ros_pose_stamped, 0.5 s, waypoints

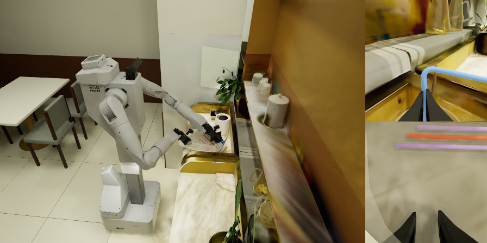R 501 123 16, 52 40 -75, 61 -79 0, 25. L 767 -32 171, 59 -81 3, -81 -59 0, 3. Base. Camera 603 -1501 1355, -8 82 -56, 99 10 0
right_pose: {position: {x: 0.5011, y: 0.1227, z: 0.0157}, orientation: {x: -0.887, y: -0.301, z: -0.331, w: 0.114}}
right_gripper: {position: 0.0247}
left_pose: {position: {x: 0.7665, y: -0.0318, z: 0.1705}, orientation: {x: 0.620, y: -0.316, z: 0.640, w: 0.327}}
left_gripper: {position: 0.0033}
base: {forward: 0.0000, left: 0.0000, turn_left: 0.000}

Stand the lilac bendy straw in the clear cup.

right_pose: {position: {x: 0.5002, y: 0.1229, z: 0.0130}, orientation: {x: -0.890, y: -0.302, z: -0.325, w: 0.110}}
left_pose: {position: {x: 0.7651, y: -0.0326, z: 0.1676}, orientation: {x: 0.618, y: -0.317, z: 0.641, w: 0.326}}
left_gripper: {position: 0.0159}
base: {forward: 0.0000, left: 0.0000, turn_left: -0.001}
